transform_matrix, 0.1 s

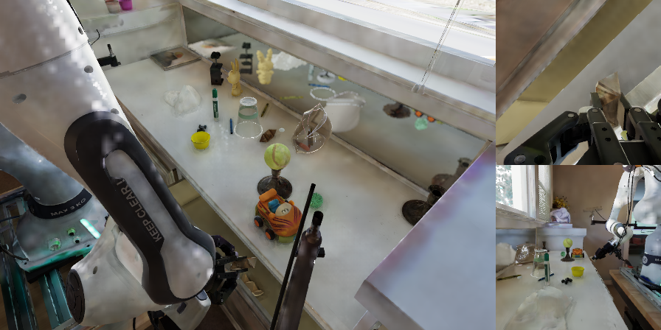R 241 -351 -18, 77 0 -64, 46 71 54, 21. Camera 57 -613 587, 45 57 -69, 79 -62 0
matrix: -0.449 0.456 0.768 0.241 0.709 0.705 -0.004 -0.351 -0.543 0.543 -0.640 -0.018; gripper: 0.021

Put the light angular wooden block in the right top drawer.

matrix: -0.468 0.472 0.747 0.251 0.719 0.695 0.011 -0.346 -0.514 0.542 -0.665 -0.047; gripper: 0.000
